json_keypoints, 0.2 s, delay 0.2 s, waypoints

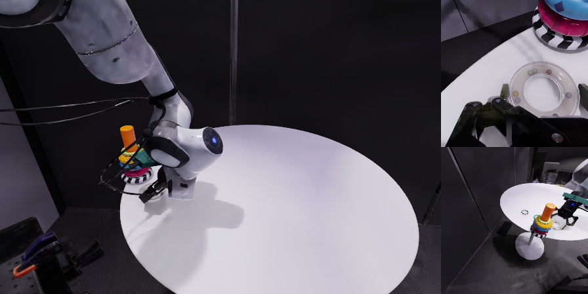R 492 134 10, -20 67 -71, 96 28 0, 85. Camera 205 -498 539, 59 64 -49, 72 -69 -2
{"arm": {"points": [516.2, 53.7, 95.4, 442.0, 119.4, 9.7, 542.9, 149.3, 10.0]}}

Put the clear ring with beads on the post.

{"arm": {"points": [515.6, 53.4, 114.9, 460.4, 125.3, 29.6, 523.4, 143.6, 29.5]}}
